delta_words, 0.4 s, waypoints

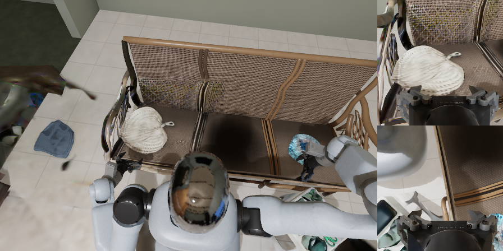R 538 1023 342, -13 99 4, 29 0 96, 97. L -264 1132 457, 28 57 77, 94 -2 -33, 102. Camera 1285, 2 87 49, 100 -2 0

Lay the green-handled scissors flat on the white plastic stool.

R left 19 up 2 away 40 ccw 4 open 5
